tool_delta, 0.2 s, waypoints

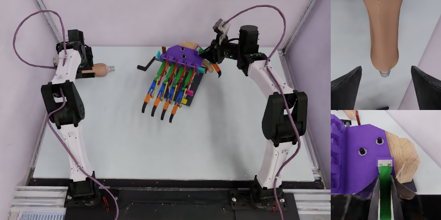R 145 732 698, -82 26 51, 53 1 85, 16. L -358 861 746, -24 87 42, -13 -46 88, 81. Camera 958, -1 86 51, 100 1 0

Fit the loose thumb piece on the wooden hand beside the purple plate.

R498501501500501499484 L500500501499499500501
